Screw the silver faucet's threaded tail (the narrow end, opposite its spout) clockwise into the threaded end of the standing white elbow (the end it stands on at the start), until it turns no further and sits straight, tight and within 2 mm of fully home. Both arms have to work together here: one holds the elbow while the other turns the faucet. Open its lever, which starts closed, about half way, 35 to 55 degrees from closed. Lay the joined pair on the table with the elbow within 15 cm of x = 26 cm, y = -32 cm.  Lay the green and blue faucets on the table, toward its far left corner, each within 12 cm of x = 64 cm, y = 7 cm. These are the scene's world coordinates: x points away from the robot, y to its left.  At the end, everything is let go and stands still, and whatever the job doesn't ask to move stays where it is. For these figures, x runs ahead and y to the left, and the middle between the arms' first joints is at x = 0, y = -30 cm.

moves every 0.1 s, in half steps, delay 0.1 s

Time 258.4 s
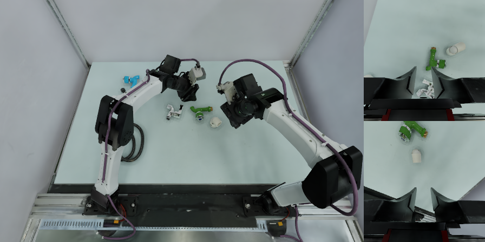C559 R550679357484589543581487558041 L512688398576561521523505403042

L525550466486518501500
L523548467487518502500
L522548469487518502500
L521548470487516502500
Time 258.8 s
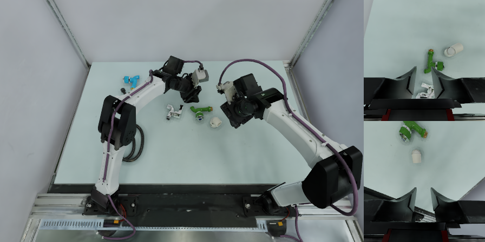C559 R550679357484589543581487558041 L516689396578560518518505402042

L515546472485514503500
L510546474485512503500
L504544475485510503500
L502544476485508503500
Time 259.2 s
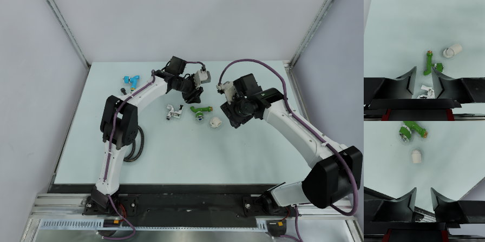C559 R550679357484589543581487558041 L517690396578560516515506401042

L502544476485508503500
L502544476485508503500
L503540479485506503500
L501530485490504501500
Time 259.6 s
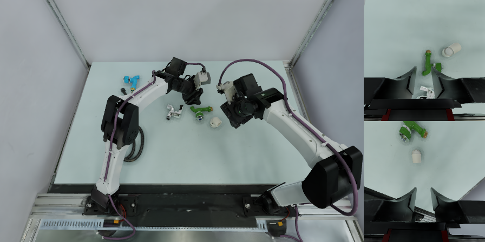C559 R550679357484589543581487558041 L518693394578561512513503401042

L502512492
L504494497
L503492499
L500494500
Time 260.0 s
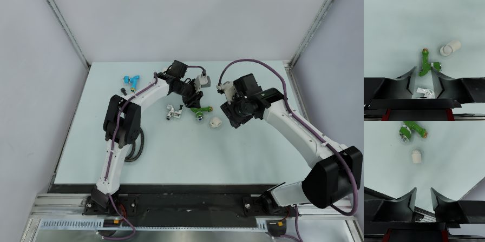C559 R550679357484589543581487558041 L518696393578562508512498401042

L499494502
L499494502
L499494502
L499494502
L499494502
L499494502
L499494502
L499492502
